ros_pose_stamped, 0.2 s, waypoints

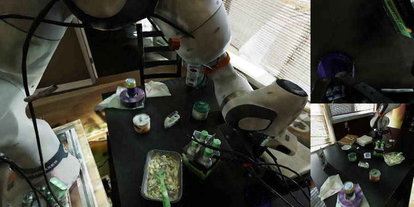R 571 -295 86, -3 2 -100, 36 93 0, 88. Camera 156 -401 641, 39 66 -65, 86 -52 -1
pose: {position: {x: 0.5712, y: -0.2948, z: 0.0864}, orientation: {x: -0.184, y: -0.983, z: -0.005, w: 0.015}}
gripper: {position: 0.0882}

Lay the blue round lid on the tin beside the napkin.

pose: {position: {x: 0.5586, y: -0.3667, z: 0.0644}, orientation: {x: -0.220, y: -0.976, z: 0.002, w: 0.003}}
